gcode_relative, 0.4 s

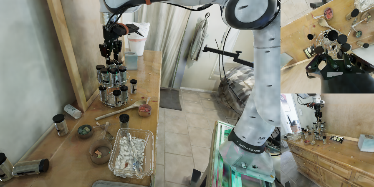R 678 53 255, -1 -1 -100, 5 100 -1, 52. Camera 233 606 515, 37 -76 -54, -88 -48 6

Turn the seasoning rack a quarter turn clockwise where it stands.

G91 G1 X0.4 Y-0.4 Z0.1 A0.0 B0.0 C0.0 S52.1
